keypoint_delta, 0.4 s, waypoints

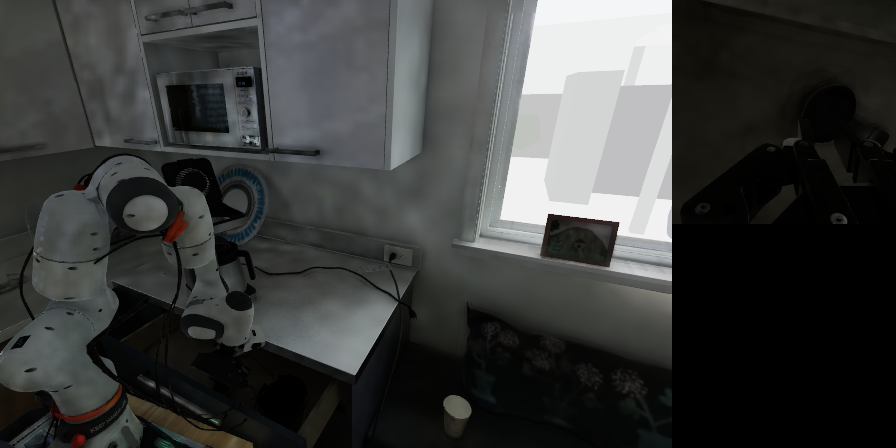R -358 818 771, -28 95 14, -91 -31 28, 23. Camera 885, -1 37 93, 100 2 0

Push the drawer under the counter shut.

R547379470485494507527510493
